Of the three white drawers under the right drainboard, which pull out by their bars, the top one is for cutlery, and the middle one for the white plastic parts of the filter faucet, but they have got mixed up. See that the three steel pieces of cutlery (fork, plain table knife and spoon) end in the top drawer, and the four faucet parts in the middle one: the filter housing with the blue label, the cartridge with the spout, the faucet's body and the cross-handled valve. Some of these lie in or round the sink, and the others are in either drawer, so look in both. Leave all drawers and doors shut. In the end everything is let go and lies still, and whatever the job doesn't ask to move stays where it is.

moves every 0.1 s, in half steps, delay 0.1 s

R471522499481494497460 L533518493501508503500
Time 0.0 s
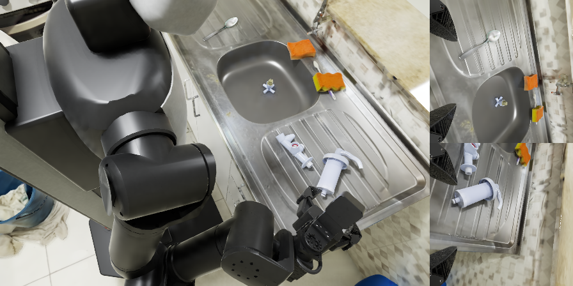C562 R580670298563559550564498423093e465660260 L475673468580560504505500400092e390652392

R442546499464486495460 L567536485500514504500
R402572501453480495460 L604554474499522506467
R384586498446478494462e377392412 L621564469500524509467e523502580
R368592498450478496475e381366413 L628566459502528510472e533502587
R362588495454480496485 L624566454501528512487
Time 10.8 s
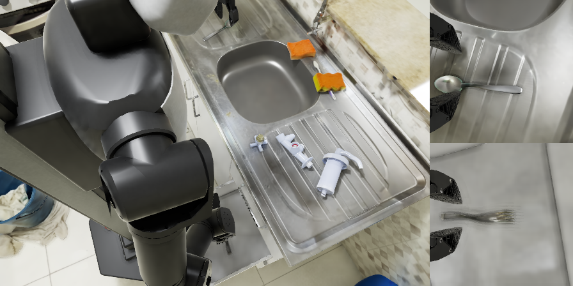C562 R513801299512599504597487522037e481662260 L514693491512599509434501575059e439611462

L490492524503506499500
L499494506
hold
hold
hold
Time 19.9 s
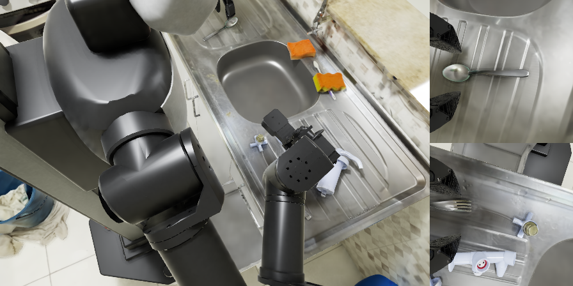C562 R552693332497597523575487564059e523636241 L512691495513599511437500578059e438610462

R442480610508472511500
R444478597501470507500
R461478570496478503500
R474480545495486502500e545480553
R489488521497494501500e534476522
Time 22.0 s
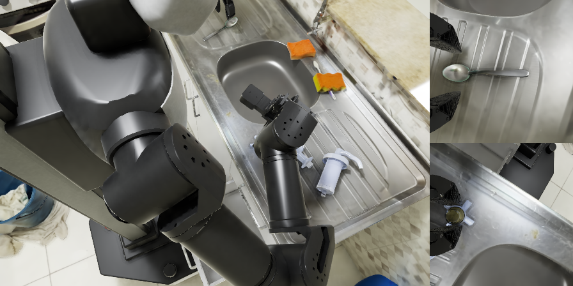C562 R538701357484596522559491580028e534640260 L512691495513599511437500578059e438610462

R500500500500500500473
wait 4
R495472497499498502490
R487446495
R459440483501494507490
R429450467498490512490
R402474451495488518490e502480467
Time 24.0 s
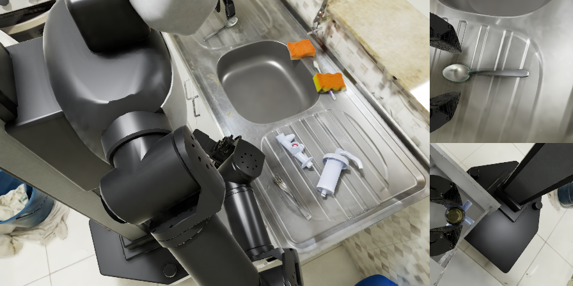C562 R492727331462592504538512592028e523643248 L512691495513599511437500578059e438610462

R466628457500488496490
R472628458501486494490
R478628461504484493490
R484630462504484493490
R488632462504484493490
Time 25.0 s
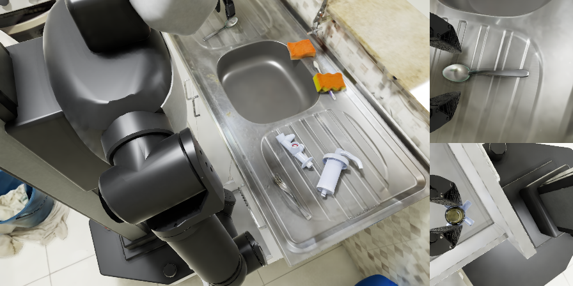C562 R481793318473596509509494599028e509658265 L512691495513599511437500578059e438610462

R488576485502490496490
R500556491
R504546493
R505526494
R505508496
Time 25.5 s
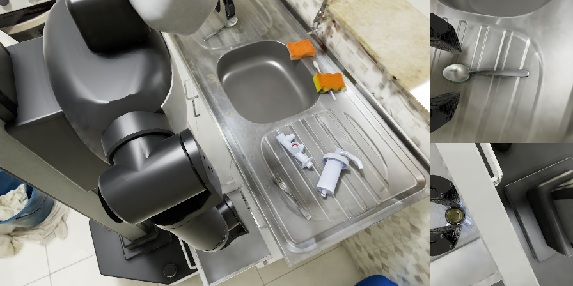C562 R478809316473596510503491600028e499664284 L512691495513599511437500578059e438610462

R502500496
hold
hold
hold
hold
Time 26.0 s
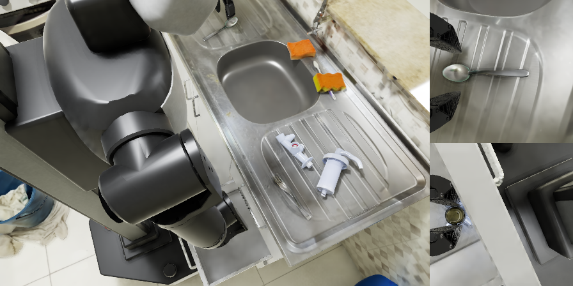C562 R478810315474596509503491600028e498665286 L512691495513599511437500578059e438610462

R502500501500500500514
R500500500500500500514
R502500501500500500512
R502500501500500500505
hold
hold
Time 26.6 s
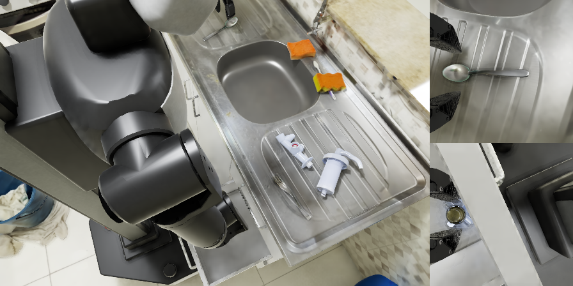C562 R479810315474596509503491600040e499664284 L512691495513599511437500578059e438610462

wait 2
R504466497
R507434495
R518402496
R522388505505504503500
R537378503504508505500
R544370498501510507500
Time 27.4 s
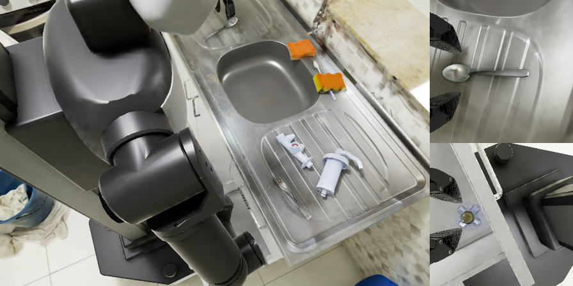C562 R482790312473596508505493600040e511656260 L512691495513599511437500578059e438610462

R549366501502510505511
R549368501503510504511
R546368499503510504509e513430423
R548368498504510502500e508430429
R546368499502512501500
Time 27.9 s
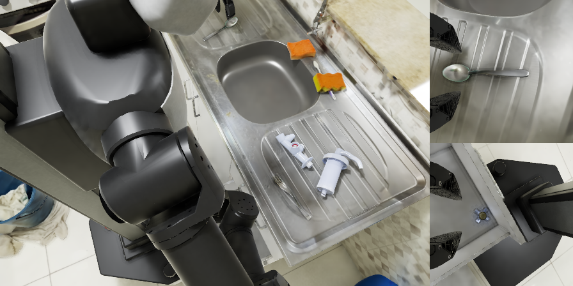C562 R493756310468594511514493599051e519638239 L512691495513599511437500578059e438610462

R546368499500512500500
R548366507501512498500
R553368507500512496500
R558372515498514495500
R565374518499516493500
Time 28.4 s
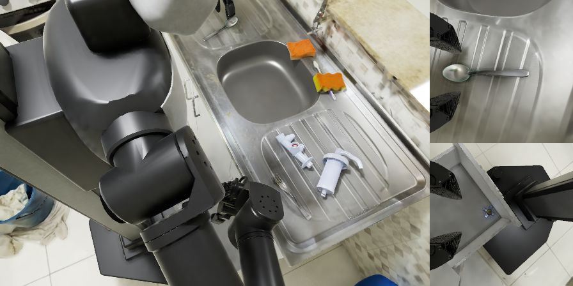C562 R504723310469594513526496597052e522620227 L512691495513599511437500578059e438610462

R577382529498520490500
R586390534496522486500
R601408549498526483500
R611426556497528480500
R618446564497530480500e529560552
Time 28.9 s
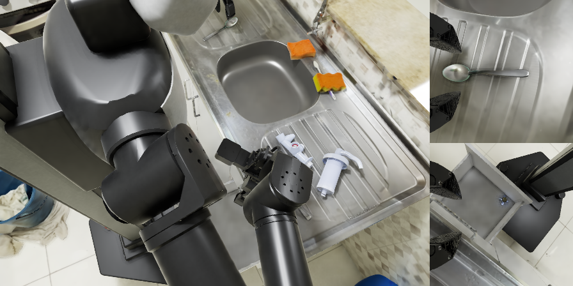C562 R525697317481597513546497589052e526613228 L512691495513599511437500578059e438610462

R623458567497532480500e533570567
R626474566499538481500
R626480569497536480500
R614488562496534482500
R605490558496534482500
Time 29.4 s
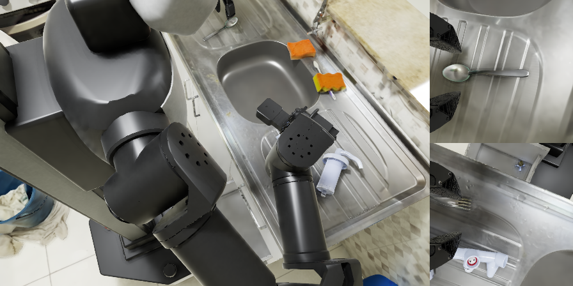C562 R556690333502599511570491570052e536626245 L512691495513599511437500578059e438610462

R576494540496524486500
R550496529498514490500e533482545
R526498511498508495500e521480520
R510496503
hold
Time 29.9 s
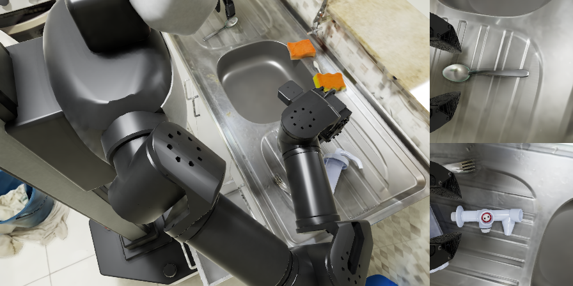C562 R570688341512599508580486559052e543627258 L512691495513599511437500578059e438610462

hold
hold
hold
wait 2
R504522502 L496522500
R505544503 L490544497500498500500
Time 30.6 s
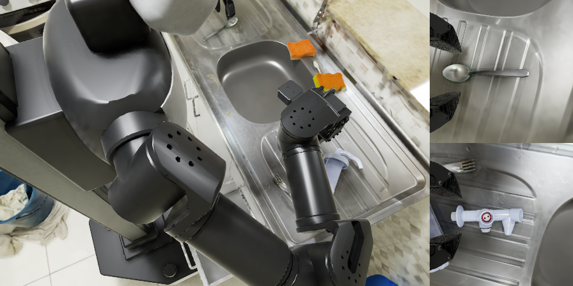C562 R571689341512599508580485558052e543627259 L512692495513599511437500578059e438610462

R502558501501498503500 L489554494
R500560500 L491556495
R502548501e496508503 L497546494
R501538503499498502500e499504506 L498538495
R500520500499498502460 L501520498500498500460
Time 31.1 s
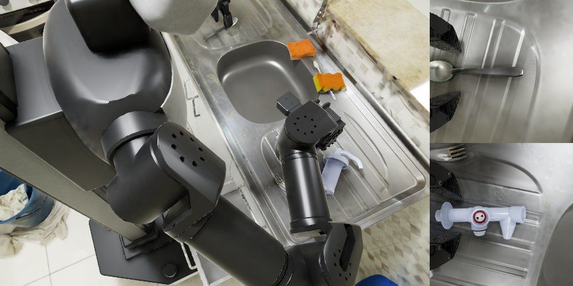C562 R572701342512599509579485559052e541631259 L511703495513598511436500577059e437613461

R498508499499500502460 L499508497500498500460
R497502501499500502460 L501502498500500500460
R499500502500500500476 L500500500500500500467
R500500500500500500477 L499500502500500500479
R500500500500500500477 L500502500499500502491
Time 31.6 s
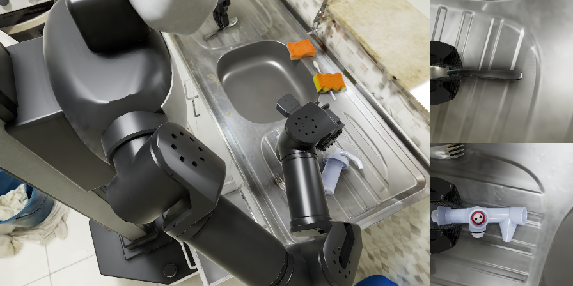C562 R572703342511599508579486560023e541631260 L511705495513598511436500577010e437614461

R498500499500500500477 L500502500499500502491
L500502500500500500491
hold
hold
hold
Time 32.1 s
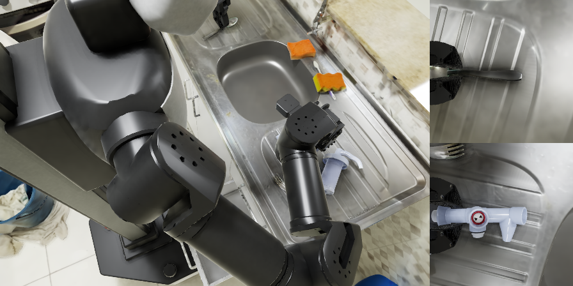C562 R572703342511599508579486560023e541630259 L511705495513599511436500577010e438614461

hold
R495474497500498500490 L502476492
R489446492499496502490 L507450488500502500491
R464446470501486503490 L530452459498508499491
R438460447500478504490 L550466431498510499491
R406476426495470509490 L564482396496514500491
R393480421496466512490 L570490385496516500491
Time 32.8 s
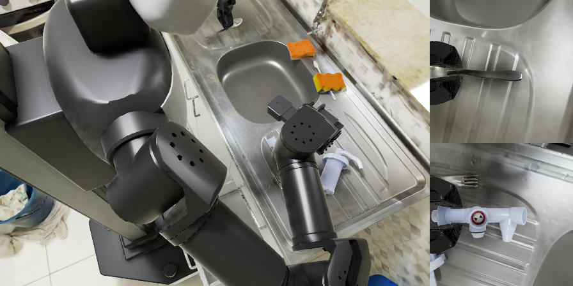C562 R562694333507599508571490569023e539624249 L516698484511599509439500579010e439614461

R388484416496466512490 L570492376496516500491
R390486417495466509490 L569492374496516500491
R385498419494464511490 L565494372496516500491e550542474
R382512420494464511490 L564494371496514500491e553546469
R389546428495462509490 L559496366494514499491
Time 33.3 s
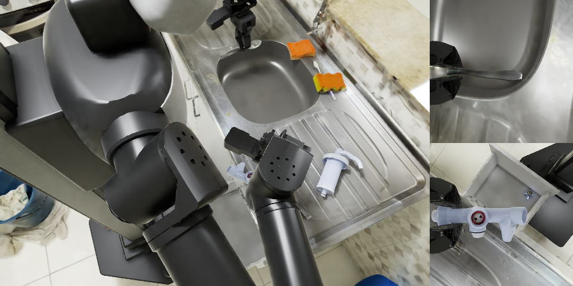C562 R533691313497600504546498589023e529612229 L532697453510599504450501587010e450622456

R399574438495460509490 L556496367496514498491
R420608455498464508490 L552496367498514499491
R446628469501468503490 L551494364498514499491
R463638480502472501490 L548494365499512497491
R472642490502476501490 L547494364500512496491
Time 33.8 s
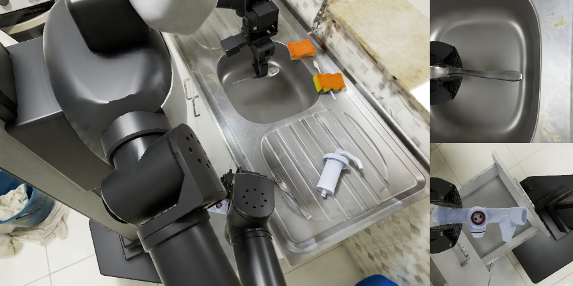C562 R515715303493600503513498599023e521612224 L544698419510599501460503592010e465631446

R484642496503478499490 L542494364500512496491
R487642500504476497490e484580535 L539494362502512496491
R493642501505478496490e479582539 L534494362502512496491
R495642504505480496490 L532494361502512496491e563498440
R500640504505480496490 L526494369503510495491e559490443
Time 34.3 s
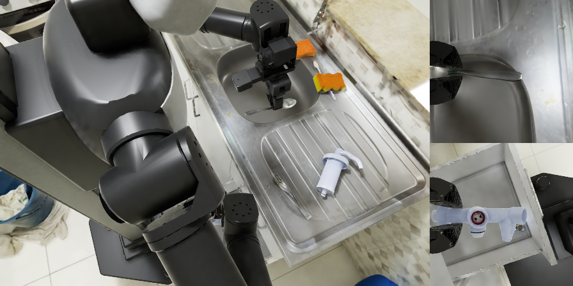C562 R511751304495600507491492599023e519631233 L554698385513599502469502595010e479637431

R497640505504478497490 L523494379505510494491
R499642502504478497490 L514508405505508496491
R502640505504478497490 L510520433504506497491
R500636500502476496490 L505532469e520484488
R499634502503474499490 L500538487e512482504
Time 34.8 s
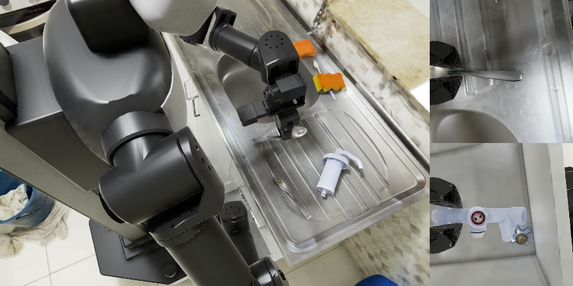C562 R511787307496599513471487595023e516649252 L558701360516599504476500597010e489637418

R499610497500482500490 L504520509
R505584494497490496490e453546602 L503506508
R504562493 L504498505
R497548492 L503498504
R504526493 L503498504e508484511
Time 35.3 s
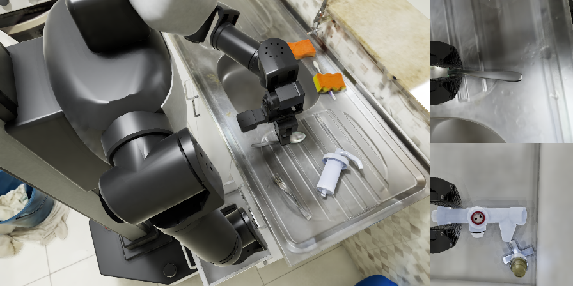C562 R510810307495599514459485590023e507662277 L558705360516599504476500597010e491635418

R502508492 L503498504e508484511
R501502494 L502498505
hold
hold
hold
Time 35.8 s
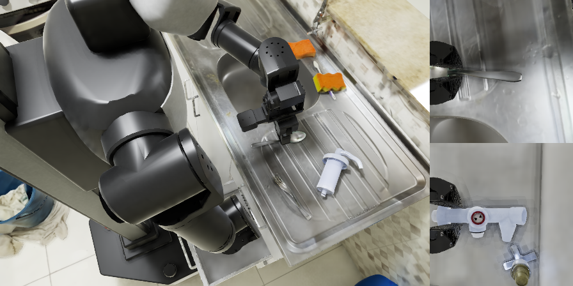C562 R510812307495599513460486590023e504663284 L558705360516599505476499597010e491633419

hold
hold
hold
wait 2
R500500500502500501514 L500500500500500500514
R500500500500500500514 L500500500500500500514
